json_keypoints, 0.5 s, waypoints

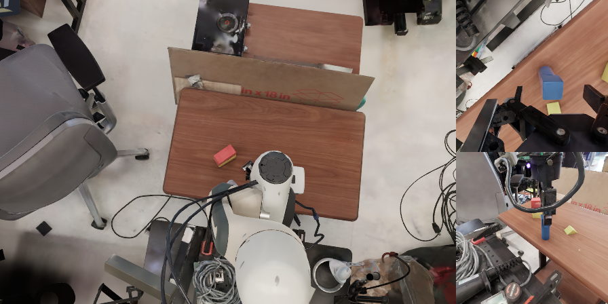R 466 23 92, -1 0 -100, 61 80 0, 88. Camera 314 94 1239, 20 4 -98, 18 -98 0
{"arm": {"points": [467.1, 22.8, 212.1, 433.8, -19.7, 92.1, 499.2, 66.2, 92.0]}}

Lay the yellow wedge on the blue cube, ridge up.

{"arm": {"points": [479.5, 17.1, 226.5, 446.3, -25.7, 106.6, 512.3, 59.8, 106.5]}}
